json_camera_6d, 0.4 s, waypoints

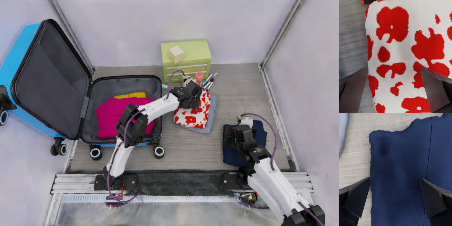R 332 130 941, 13 -28 95, 99 10 -11, 88. L 90 -52 1034, 15 -16 98, 98 18 -12, 88. Camera 951, -4 -50 -87
{"right": {"position": [0.332, 0.130, 0.941], "rotation": [0.068, -0.955, -0.289, 0.989, 0.102, -0.106], "gripper": 0.088}, "left": {"position": [0.090, -0.052, 1.034], "rotation": [0.154, -0.971, -0.182, 0.977, 0.177, -0.118], "gripper": 0.088}}

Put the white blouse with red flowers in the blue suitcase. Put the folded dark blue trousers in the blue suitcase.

{"right": {"position": [0.334, 0.139, 0.966], "rotation": [0.086, -0.944, -0.318, 0.985, 0.128, -0.112], "gripper": 0.084}, "left": {"position": [0.089, -0.039, 1.064], "rotation": [0.115, -0.972, -0.206, 0.984, 0.140, -0.112], "gripper": 0.084}}
